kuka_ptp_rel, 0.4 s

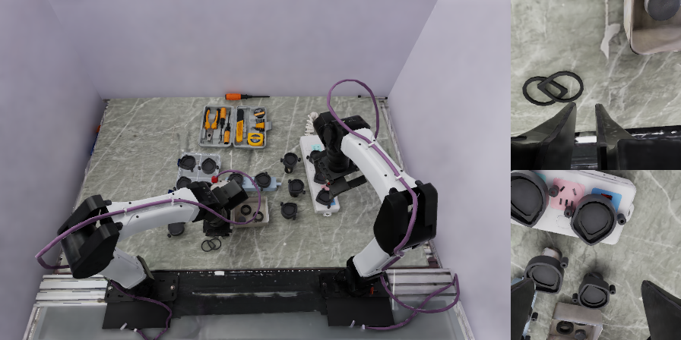R joints 17 91 79 -78 15 88, 268 -235 140, 7 -24 -97, -95 -31 2, 88. L joints -56 86 54 -48 -8 -53, 143 83 56, 22 -7 -97, -5 -100 6, 16. Camera -185 -1 953, 52 -2 -85, -2 -100 1

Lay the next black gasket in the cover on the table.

R: GRIP(88.0)
L: PTP_REL {A1 -1.42, A2 1.03, A3 -0.04, A4 -0.04, A5 -0.47, A6 -3.22}
